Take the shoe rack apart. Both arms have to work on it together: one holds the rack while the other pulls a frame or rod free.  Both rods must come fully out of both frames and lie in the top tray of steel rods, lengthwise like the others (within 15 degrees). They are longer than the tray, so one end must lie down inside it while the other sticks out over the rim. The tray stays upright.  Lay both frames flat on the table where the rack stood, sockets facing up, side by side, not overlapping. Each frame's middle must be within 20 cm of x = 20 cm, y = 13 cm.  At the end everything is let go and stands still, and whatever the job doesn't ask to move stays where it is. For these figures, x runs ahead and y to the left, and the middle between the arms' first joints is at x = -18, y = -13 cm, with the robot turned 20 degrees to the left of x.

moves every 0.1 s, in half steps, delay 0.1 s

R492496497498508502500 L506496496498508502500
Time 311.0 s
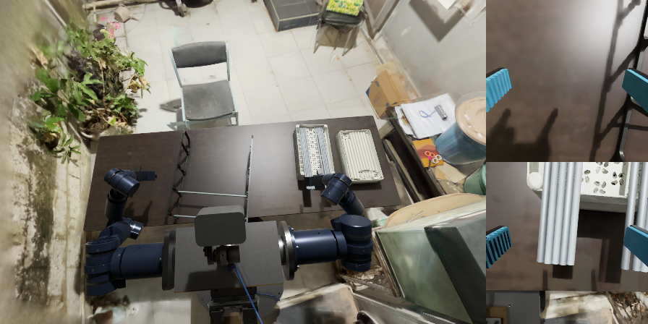C569 R593782332496596528600501509092e628760284 L378781337498596529600501506091e361760277

R484488495496516504500 L514490497496514504500
R475480492496524506494e485486541 L523482494493524508495
R467476487493532508494e480482551 L529478490491532509495e467460536
R467474487491532507494 L531476490491534509493e459452537
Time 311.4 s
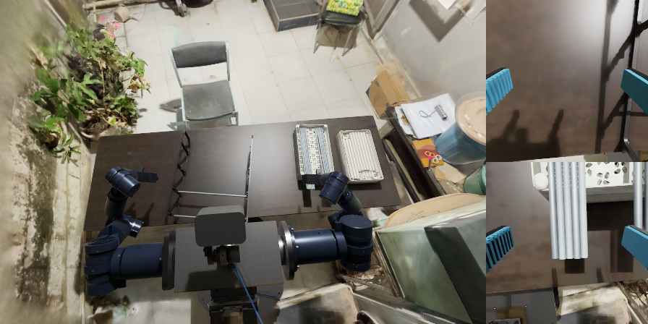C569 R589780331497597524600505492088e625759288 L381779335498597525600504492088e361757280

R463474489491532509495 L529474490491534511494
R465474489493532508494e508456553 L531474490491534509494
R467474489493532508495e508456551 L533476490491534509495e485454541
R469474490491532507493 L533476490491534509493e477444540
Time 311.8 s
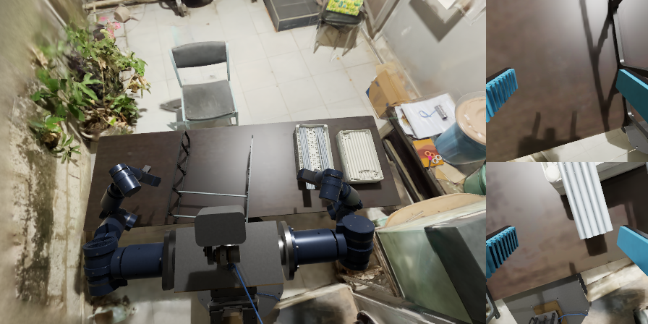C569 R582775328497598519593510466081e623753299 L389774333498598519593509466080e357749288

R467474487491532507495 L529476490491536511494
R465474487493532508494e489464543 L531476492491534509494
R467474489493532508495e491464539 L531474492491534509495e499448540
R467474489491532507494 L531474490491534509493e493438542
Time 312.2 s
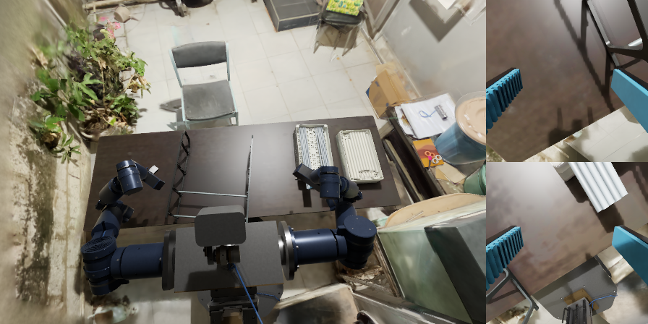C569 R575770325495599513580512442073e621746308 L396769330496599513580511441072e357741296

R465474487491534507495 L529474490493534510494
R465474487493534508493e489466533 L531476492493534510494
R467474487493532508494e500458532 L531476492491534511495e511442539
R469474490491532507494 L533474490491534511493e507430539
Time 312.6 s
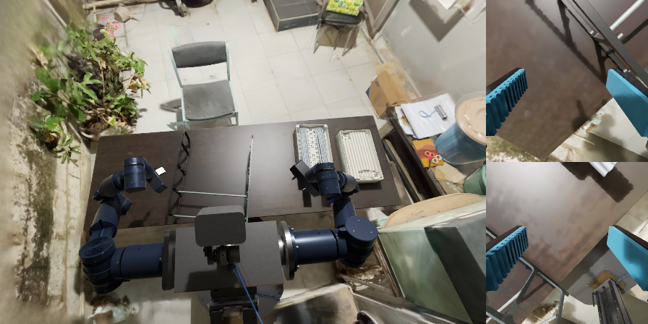C569 R567765323492599508561511422064e617740314 L402764327492599508561511422064e359731304

R467474489491532507495 L529474492493534510494
R473478490496524506495e504462520 L525480494495526508500
R481484492498518504500e521456518 L518484497496518506500e511458519
R494490498498510502500 L508490501498510504500e497464512
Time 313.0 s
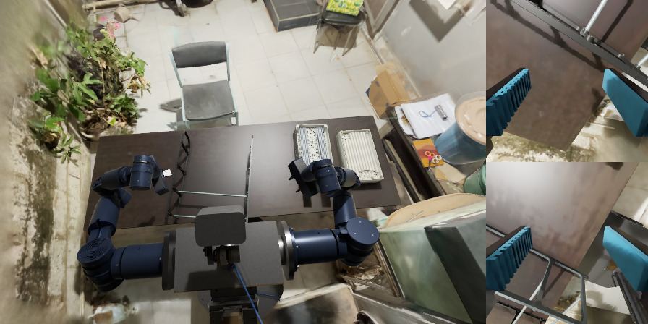C569 R561761321489599505542509410058e616734319 L408760325488599505541509409059e362722310

R498496500 L500496504
hold
hold
hold
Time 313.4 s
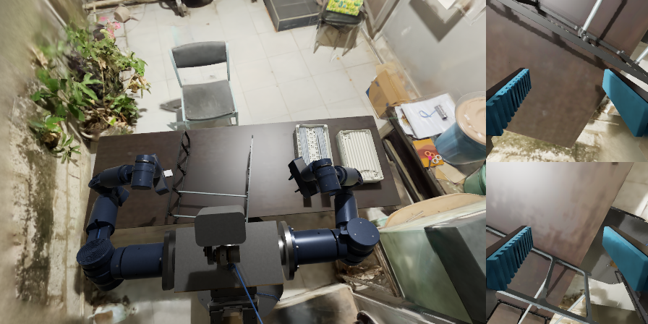C569 R561761321488599504539509409057e617732320 L409760325486599504539509408059e363718312

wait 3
L504502500500504502500
L508506499498508502500
L514512497496514504500
L516516495495518508500
L518516495495520508500
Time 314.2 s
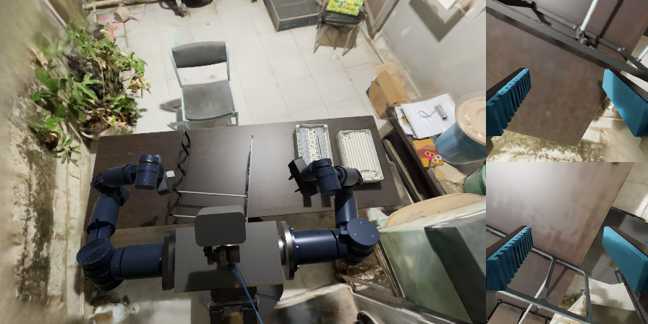C569 R561761321488599504539509409057e617732320 L411762325483599504529509405059e365718312

L518516497494518506500
L512512499496512504500
L510510499498512504500
L510510497498512504500
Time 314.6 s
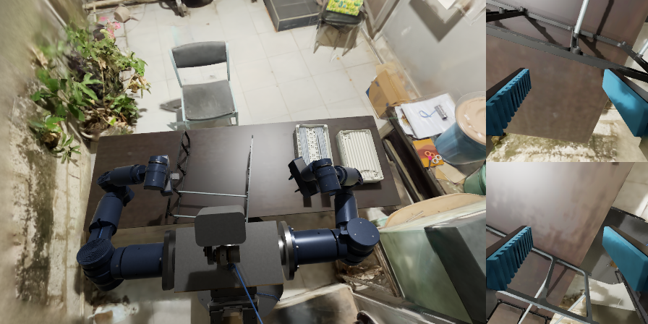C569 R561761321488599504539509409057e617732320 L414764324480598503518506402059e369719314

L512510497496512504500
L508506499498508502500
L506506498498506502500
L508508499498508504500
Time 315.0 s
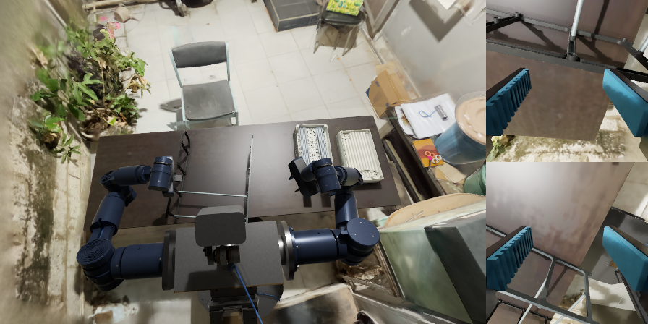C569 R561761321488599504539509409057e617732320 L415766324478598502512505401059e372720314

L508508499498510504500e520514502
L508506499498510502500e516514499
L506506498498506502500
L506506498498506502500
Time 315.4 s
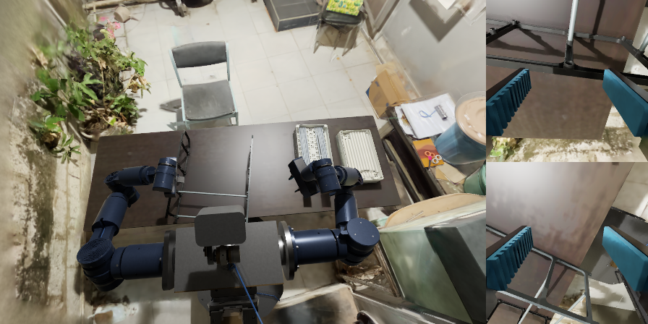C569 R561761321488599504539509409057e617732320 L417767323477597502505503400059e375722315

L506504498498506502500
L504504500500504502500
L504504500500504502500
L504504498498506502500
